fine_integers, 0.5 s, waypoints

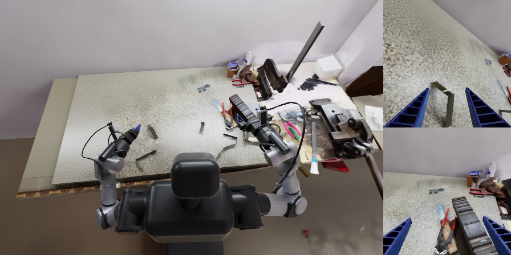R 439 -308 262, 92 28 -26, 29 -96 -2, 103. L 449 294 121, 89 -24 -38, 6 -77 63, 55. Camera -91 -14 1120, 47 -1 -88, -3 -100 -1
43891,-30843,26220,-23306,-3227,-17809,10340,44896,29437,12085,21679,5432,13132,5463

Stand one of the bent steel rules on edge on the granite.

43891,-30843,26220,-23306,-3227,-17809,10340,45870,27575,9070,18270,12212,8721,1802
